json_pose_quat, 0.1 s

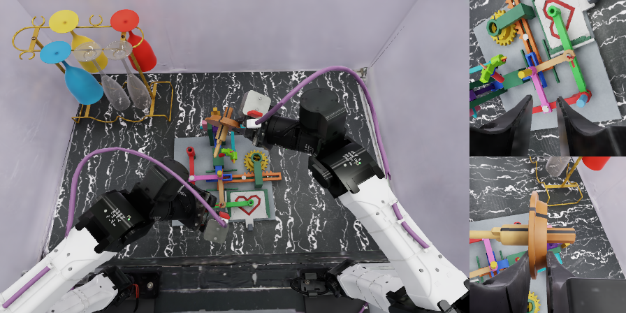R 341 -22 347, 40 88 -28, 90 -31 31, 15. L 204 56 223, 13 -66 -74, -85 31 -42, 26. Camera 73 -3 839, 37 -2 -93, -2 -100 1
{"right": {"position": [0.341, -0.022, 0.347], "rotation": [0.238, -0.591, -0.538, -0.552], "gripper": 0.015}, "left": {"position": [0.204, 0.056, 0.223], "rotation": [0.123, 0.482, -0.799, 0.338], "gripper": 0.026}}

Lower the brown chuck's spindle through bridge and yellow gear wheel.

{"right": {"position": [0.314, -0.018, 0.350], "rotation": [0.183, -0.483, -0.607, -0.603], "gripper": 0.000}, "left": {"gripper": 0.027}}
